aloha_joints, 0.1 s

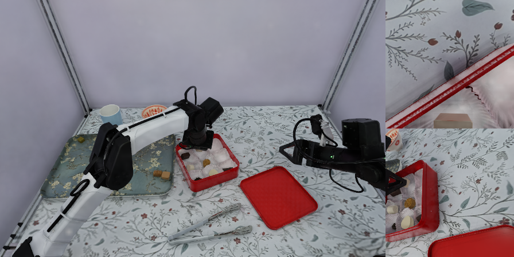R joints 13 65 34 -3 -21 21, 315 -259 160, 67 53 -52, 29 -83 -48, 92. L joints -44 151 141 -61 -15 -32, 443 23 52, 42 -5 -91, -17 -98 -3, 27. Camera -160 14 667, 75 4 -66, 3 -100 -3
[-0.775, 2.633, 2.464, -1.068, -0.259, -0.559, 0.29, 0.224, 1.131, 0.589, -0.056, -0.373, 0.360, 1.00]

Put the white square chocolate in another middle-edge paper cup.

[-0.775, 2.660, 2.459, -1.057, -0.257, -0.559, 0.27, 0.224, 1.131, 0.589, -0.056, -0.373, 0.360, 1.00]
